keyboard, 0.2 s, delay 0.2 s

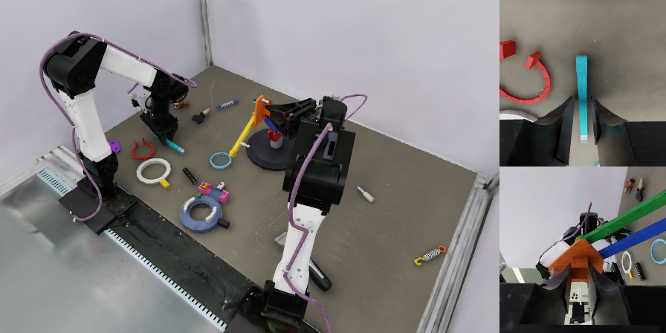R 56 548 720, -63 0 78, 1 100 1, 21. L -292 759 839, -27 94 22, 64 0 77, 24. Camera 776, 0 73 68, 100 1 0

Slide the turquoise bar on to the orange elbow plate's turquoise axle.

R> x21 L> d5 r30 s6 e2 j1 x24
